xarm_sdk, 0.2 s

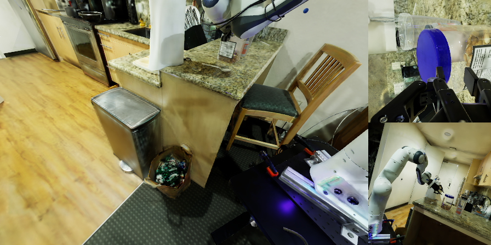R 684 18 169, 50 -77 -39, -22 33 -92, 32. Camera 22 617 310, 65 -36 -67, -43 -90 7
arm.set_servo_cartesian([683.6, 18.2, 169.1, -113.3, -0.4, -147.1])
arm.set_gripper_position(315)

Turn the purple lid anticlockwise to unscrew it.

arm.set_servo_cartesian([691.7, 21.4, 173.9, -107.0, -0.2, -149.2])
arm.set_gripper_position(314)
